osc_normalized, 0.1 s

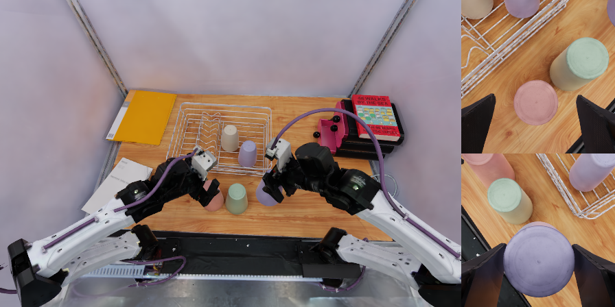R 174 -102 233, 45 63 -63, 81 -59 -1, 67. L 189 98 182, 56 -62 -55, -74 -67 0, 85. Camera -115 11 862, 52 2 -86, 2 -100 -1

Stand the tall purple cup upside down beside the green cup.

[-0.013, 0.007, -0.144, -0.007, 0.004, 0.005, -0.05, 0.000, 0.000, 0.000, 0.000, 0.000, 0.000, -1.00]
